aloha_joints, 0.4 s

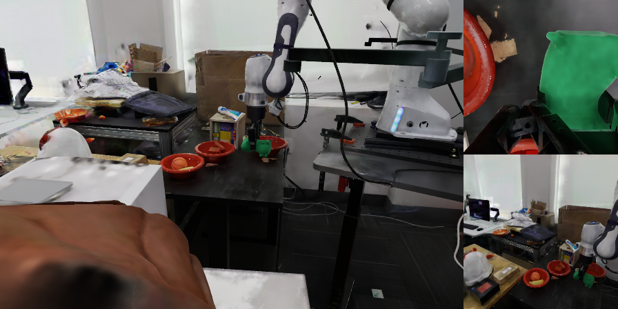R joints 3 44 1 -129 -11 174 0, 489 43 100, -2 -1 -100, -21 98 -1, 54. Camera 5 1104 558, 45 -80 -39, -87 -49 0
[0.045, 0.766, 0.009, -2.255, -0.187, 3.028, 0.003, 0.62]

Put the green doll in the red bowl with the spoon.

[-0.111, 0.739, 0.037, -2.238, -0.211, 3.000, -0.113, 0.16]
